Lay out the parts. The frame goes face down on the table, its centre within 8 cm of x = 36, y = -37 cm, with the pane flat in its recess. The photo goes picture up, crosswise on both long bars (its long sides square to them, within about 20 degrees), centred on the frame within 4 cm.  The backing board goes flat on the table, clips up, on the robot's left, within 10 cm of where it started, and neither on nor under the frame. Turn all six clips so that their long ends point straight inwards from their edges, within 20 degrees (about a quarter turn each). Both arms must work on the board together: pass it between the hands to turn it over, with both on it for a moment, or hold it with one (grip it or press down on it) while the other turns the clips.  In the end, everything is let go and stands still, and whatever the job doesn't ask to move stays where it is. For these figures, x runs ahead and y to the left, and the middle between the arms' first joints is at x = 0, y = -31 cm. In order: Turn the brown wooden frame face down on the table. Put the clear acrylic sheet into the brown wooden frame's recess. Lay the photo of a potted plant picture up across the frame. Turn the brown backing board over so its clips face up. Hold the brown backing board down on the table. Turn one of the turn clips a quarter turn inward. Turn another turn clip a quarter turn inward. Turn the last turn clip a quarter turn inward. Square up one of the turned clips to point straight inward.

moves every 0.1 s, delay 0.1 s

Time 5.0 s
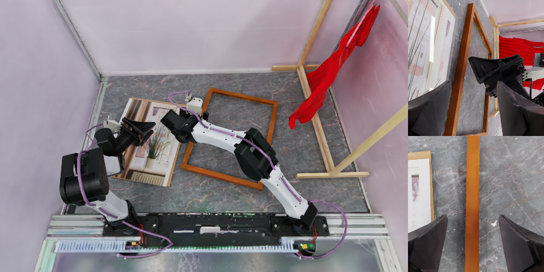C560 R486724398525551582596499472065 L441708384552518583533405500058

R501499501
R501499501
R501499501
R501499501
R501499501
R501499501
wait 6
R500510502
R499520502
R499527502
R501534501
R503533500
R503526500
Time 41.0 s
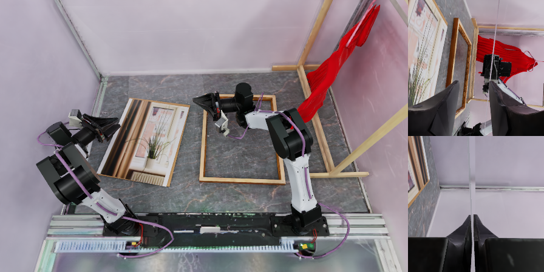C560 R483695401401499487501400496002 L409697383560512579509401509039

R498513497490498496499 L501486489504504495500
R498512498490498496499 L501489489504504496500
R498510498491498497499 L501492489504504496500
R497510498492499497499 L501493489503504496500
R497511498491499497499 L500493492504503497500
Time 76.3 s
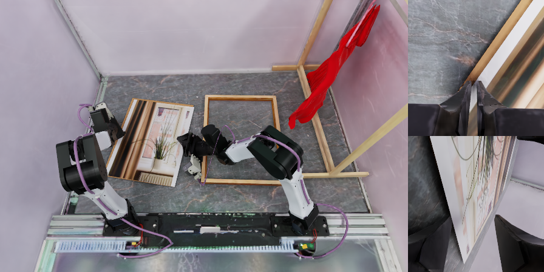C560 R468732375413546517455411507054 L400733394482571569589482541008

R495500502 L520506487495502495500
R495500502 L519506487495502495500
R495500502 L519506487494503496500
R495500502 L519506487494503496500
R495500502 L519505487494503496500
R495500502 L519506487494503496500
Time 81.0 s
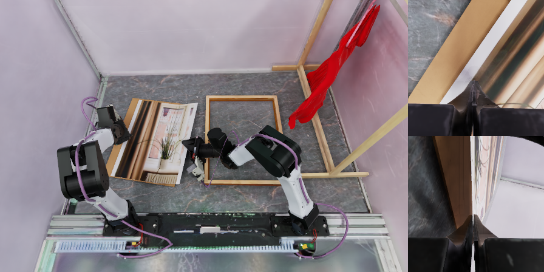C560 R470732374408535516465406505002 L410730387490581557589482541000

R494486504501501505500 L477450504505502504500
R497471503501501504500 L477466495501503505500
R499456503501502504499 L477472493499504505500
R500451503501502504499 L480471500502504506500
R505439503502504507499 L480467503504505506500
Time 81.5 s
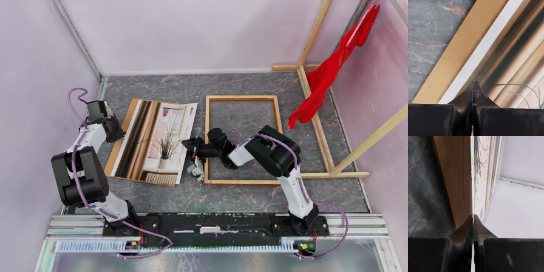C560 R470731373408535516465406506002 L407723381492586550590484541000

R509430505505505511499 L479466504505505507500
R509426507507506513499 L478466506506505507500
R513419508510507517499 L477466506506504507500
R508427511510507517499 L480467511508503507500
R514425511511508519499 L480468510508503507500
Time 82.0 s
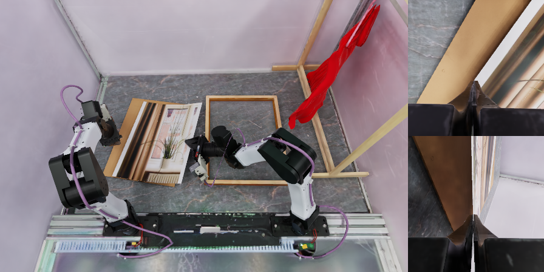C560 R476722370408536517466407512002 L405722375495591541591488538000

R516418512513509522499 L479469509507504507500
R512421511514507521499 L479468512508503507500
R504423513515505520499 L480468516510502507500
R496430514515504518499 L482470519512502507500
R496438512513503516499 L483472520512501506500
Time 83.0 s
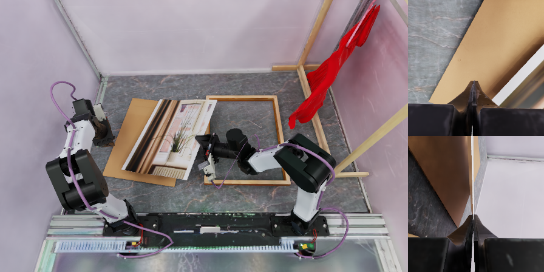C560 R485711370407524529479403513002 L401719371495592538593491535000

R512428510516512519499 L486483500502503505500
R520425508516518520499 L482482494499504505500
R516426508516517519499 L483482498501503505500
R509427510516512519499 L485483503503503505500
R505432508516515517499 L486487500501503505500
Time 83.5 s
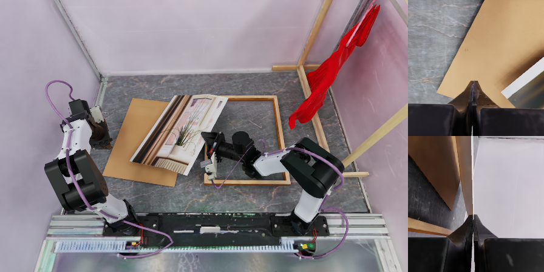C560 R490708371411520541483402512002 L399718368496594533594493533000

R508439506515520515499 L484488495499504505500
R512441504514526514499 L482490491497504505500
R516439505515530514499 L481493488496505505500
R520437509515533515499 L482497487495505505500
R523438511515535516499 L482501487495505506500
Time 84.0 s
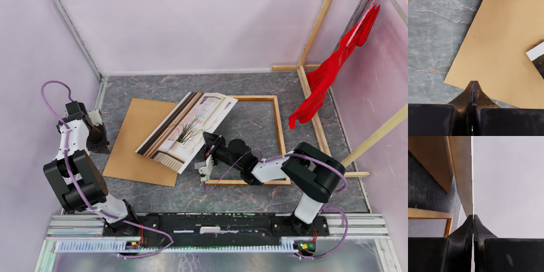C560 R492707371421521558483402511002 L398718362498597526596494529000

R525440511514535516499 L483506488494505506500
R525441510514535517499 L484510487494505506500
R525443510513536517499 L486517485493505505500
R523444510513536517499 L488523483492504504500
R521445509513536518499 L489526483491504504500
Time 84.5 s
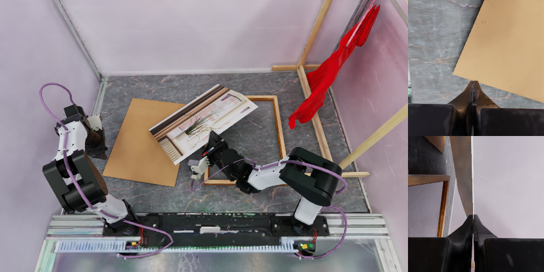C560 R500705371447518583481402510002 L396720356497598519597498523000

R519447508512534518499 L488524486493504504500
R516449506511527518499 L487518493496503505500
R514452504511524518499 L486515496497502505500
R512455503510521518499 L486513498498502506500
R508458502510519517499 L487513498498502505500
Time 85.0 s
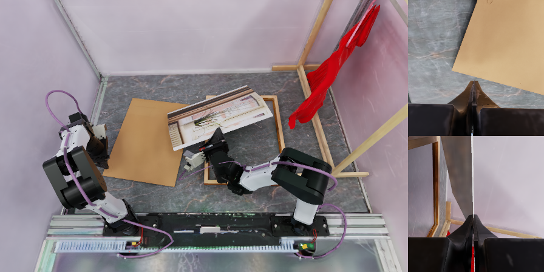C560 R506702374477513596483402509002 L397728350498600509598500520000

R506459501510516517499 L488513497498502505500
R504459500509513517499 L487510499499502505500
R505460500509515517499 L487508501500501505500
R505460500510518517499 L487505503501501504500
R505462499510520516499 L488504504501500504500
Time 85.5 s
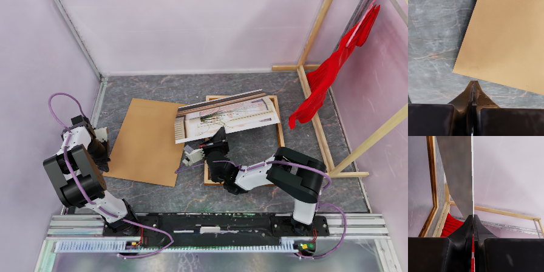C560 R510700374490510599484402508002 L396730348498600506598501518000

R504465498509516515499 L488504504501500504500
R503466497508511515499 L489504504501500504500
R501464498508507516499 L490503504501500504500
R497464498508505516499 L493502502
R495465499508504516499 L496500501
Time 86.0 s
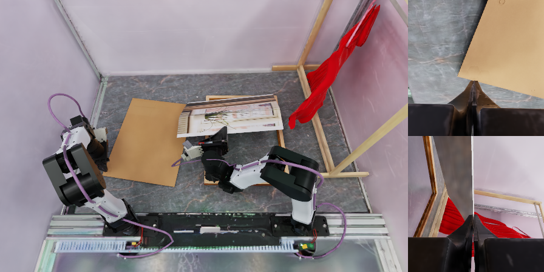C560 R512700374503508600485402509002 L394731349495600507598503518000

R495465499508503516499
R495469499508502515499
R498476498506501512499
R501482499504501509499
R501487499503500505499
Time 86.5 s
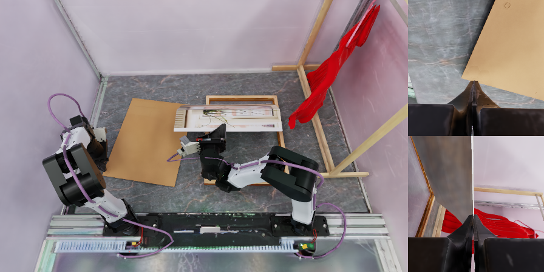C560 R510694374506503600494400504002 L393731349494600507598504518000

R500491500502500503499
R499497500
R498502501
R498503501
R499503501
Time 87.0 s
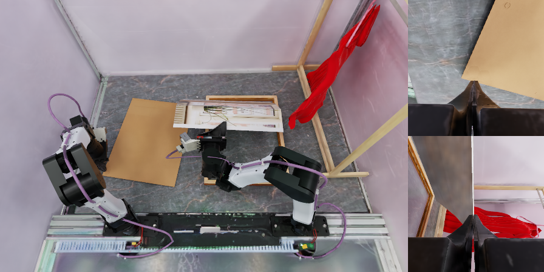C560 R511691374506501600500400501002 L393731349494600507598504518000

R499503501
R499503500
R499503500
R499503500
R499503500
R500503500
R500503500
R500503500
R500503500
R500503500
R500502500
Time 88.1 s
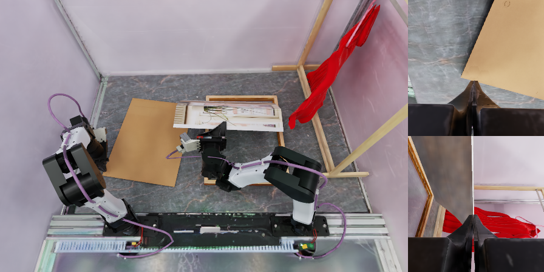C560 R511691374506501600499400501002 L394731349494600507598504518000

R500502500
R499516495497499500499
R499530489494498500499
R500530489494498500499
R503539482493498500499
R506544477492500500499
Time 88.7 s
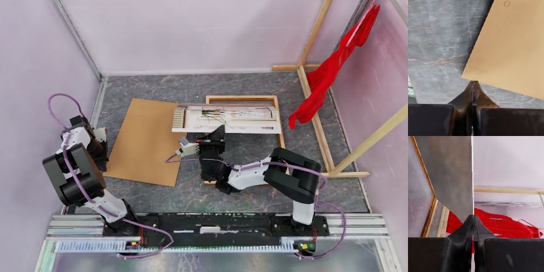C560 R509694372504504600499400504002 L394731349494600507598504518000

R508546474492501500499
R512548473491502500499
R519549475491503501499
R523546479492504501499
R532544481492504501499
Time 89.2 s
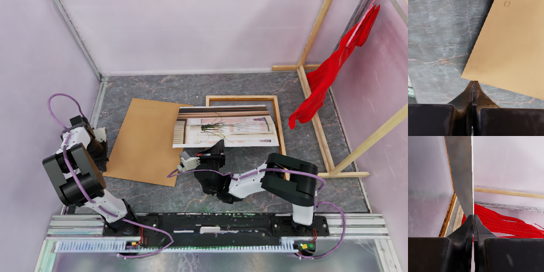C560 R509708363500514599498401514002 L394731349494600507598504518000

R539540484493504501499
R540536486493504501499
R543528489493503502499
R544521492492502504499
R537513495494502505499
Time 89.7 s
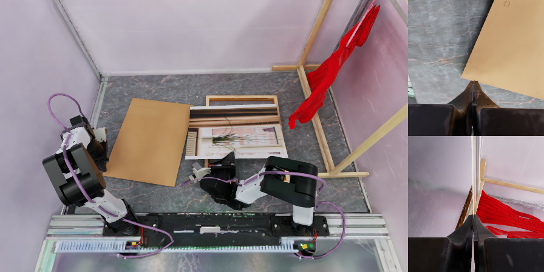C560 R520722357503523597495403524002 L394731349494600507598504518000

R530510498493502505499
R524510500492503504499
R520510500491502503499
R518509500491502502499
R514511500487502501514
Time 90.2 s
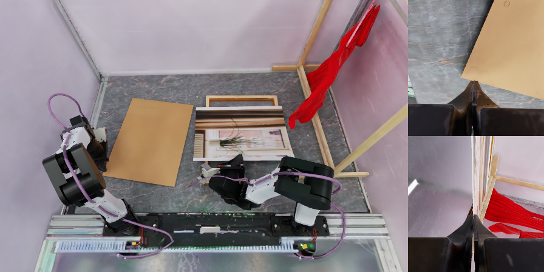C560 R527724356501532595499405532002 L394731349494600507598504518000

R511512499484502501513
R508512499478502501524
R504510499475502503513
R505512495474503503513
R508515490474503502505
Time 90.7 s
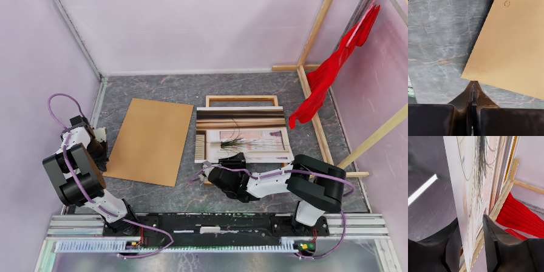C560 R528727356501550587499413550026 L394731349494600507598504518000

R509516484479502501500
R509512482483502501500
R508506481490503502500
R505500482494503503500
R502495480498503503500
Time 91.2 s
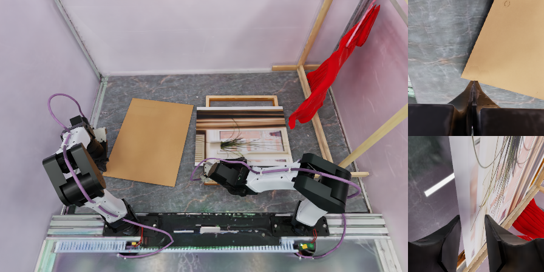C560 R530731351503567574498426567030 L394731349494600507598504518000

R500492478499503503500
R500482476500503503500
R502471476501504503500
R500462486501497502500
R500458497501489501500
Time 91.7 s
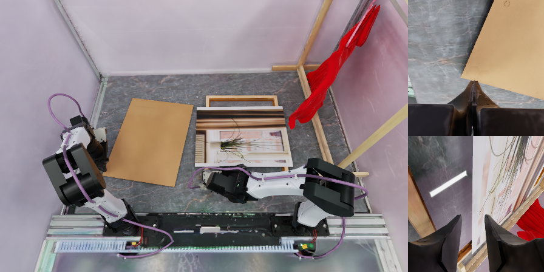C560 R527728343500570571498429570030 L394731349494600507598504518000

R495465510501483499500
R487473516499477496500
R476487523498474495500
R465495528498473496500
R465496525499478499500
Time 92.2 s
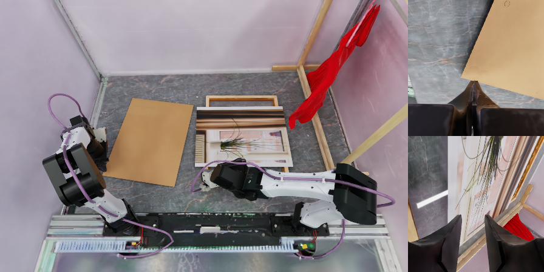C560 R523718346484571568481430569030 L394731349494600507598504518000

R459496526500477500500 L500502501
R457497527500476501500 L500504501
R462496525500479502500 L500504501
R460495527500479502506 L500509501
R457495527500477502505 L499514502
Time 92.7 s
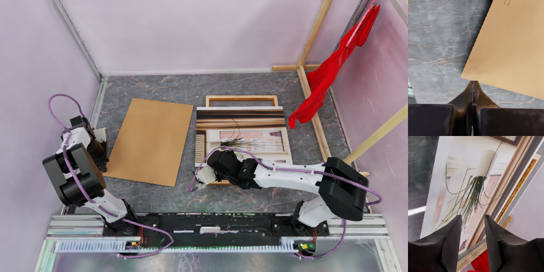C560 R513719354471574561464433564031 L394732348495600506598504518000

R462495524500480503500 L499514502
R461496526500479503500 L499516503
R460496526500477502500 L498517503
R463495524500479502500 L499516503
R461495526500478503500 L499517501
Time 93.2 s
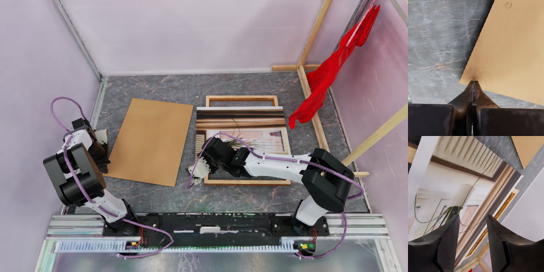C560 R499719363458576550448435555035 L394735348494600508598505518000

R461496525500477502500 L500516501
R465496522499480502500 L500515501
R464498523499478502505 L500516501
R465500522498476501505 L500516501
R471501518498479500500 L500516501
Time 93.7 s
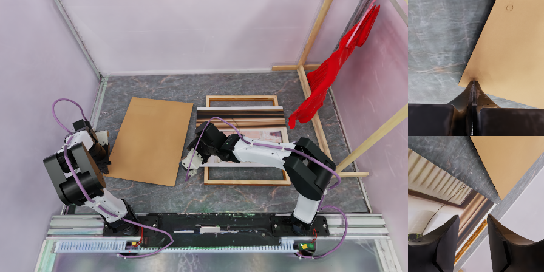C560 R486718372447575539437434541039 L394736348494599508598505518000

R470504520497478499500 L500515501
R469507518497475499500 L500515501
R475506514496479499500 L500515501
R483518513496478499500 L500515501
R491527508495477498500 L500515501
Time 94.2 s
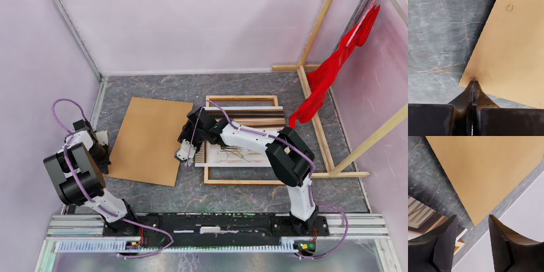C560 R475719381440576527429435527040 L394736348494599508598505518000

R492525505496480499500 L500515501
R496526503496486500500 L500515501
R499522498497491501500 L500515501
R499518497498494502500 L500515501
R499516498498496502500 L500515501
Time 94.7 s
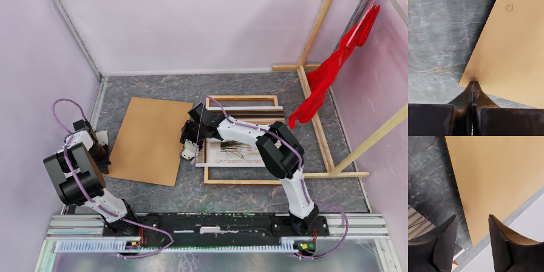C560 R474727384439578515424438517040 L394736348494599508598505518000

R500518498498497502500 L500515501
R502520498497498502500 L500515501
R503521497497499501500 L500515501
R504522497496499501500 L500515501
R504519497496499501500 L500515501
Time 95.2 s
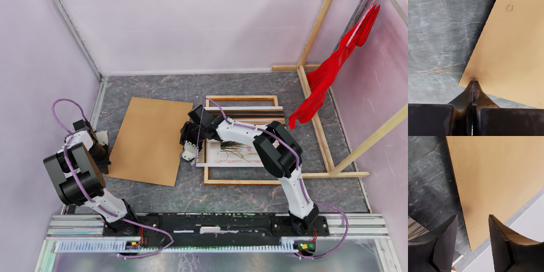C560 R473730384438577515424437515040 L394736348494599508598505518000

R505519497497499501500 L500515501
R505519497497499501500 L500515501
R505517497497499501500 L500515501
R505515497496499501500 L500515501
R505513497496499501500 L500515501
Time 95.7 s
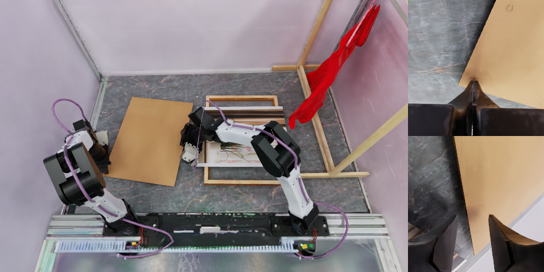C560 R473733384438577515424436515040 L394736348494599508598505518000

R505512497496499501500 L500515501
R504512496496499501500 L500515501
R504512496496499501500 L500515501
R504511496497499500500 L500515501
R504508498 L500515501
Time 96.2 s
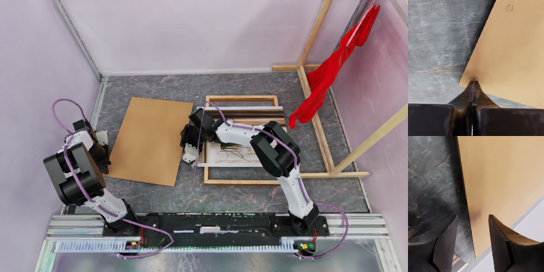C560 R472734383437577513424436515040 L394736348494599508598505518000

R503503500 L500515501
R503503500 L500515501
R503503500 L500515501
R503503499 L500515501
R503503499 L500515501
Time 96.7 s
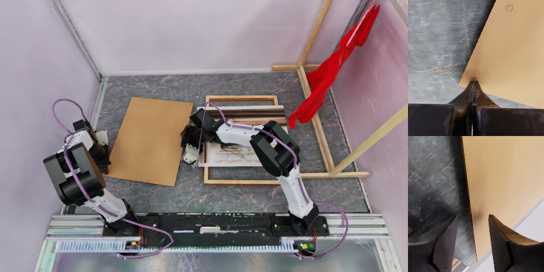C560 R472735383436576512425435515040 L394736348494599508598505518000

R503503499 L500515501
R503503499 L500515501
R503503499 L500515501
R503503499 L500515501
R502503499 L500515501
R502503499 L500515501
R502503499 L500515501
R502503500 L500515501
R502503499 L500515501
R502503499 L500515501
R502502500 L500515501
R502503500 L500515501
R502502499 L500515501
R497502500 L500515501
R494501501500499499500 L500515501
R491501502 L500515501
R488500503 L500515501
R487500503 L500515501
R486500503501499501500 L500515501
R485500502502499503500 L500515501
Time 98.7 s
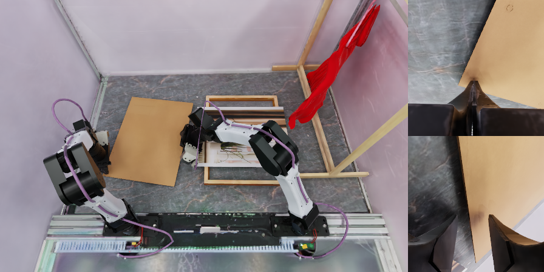C560 R472735384437577512425436515040 L394736348494599508598505518000

R484499501502499504500 L500515501
R485500500502499504500 L500515501
R486500499501499503500 L500515501
R487500498 L500515501
R488500498 L500515501
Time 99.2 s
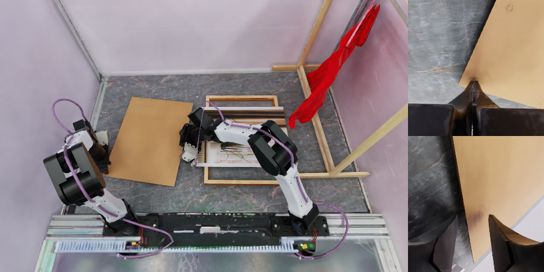C560 R471735385436576513425435514040 L394736348494599508598505518000

R488500498 L500515501
R488500498 L500515501
R488500498 L500515501
R488500498 L500515501
R490490499 L500515501
R491480501 L500514501
R492465501501499508500 L500514501
R492451500502499513500 L501513501
R491448501503499515500 L501513501
R489442500505498520500 L501513501
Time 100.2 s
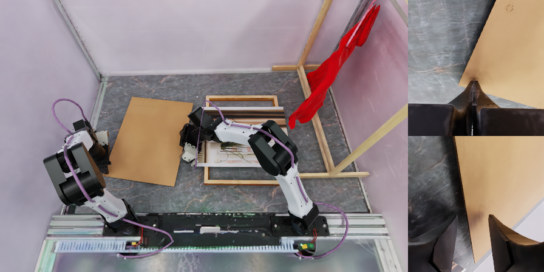C560 R472735384437577512425436515040 L394736348494599508598505518000

R485436504507498525500 L501512501
R482433506509498529500 L502512501
R479428508510498532500 L502511501
R477430509511497528494 L502511501
R476431509512497529494 L502511500
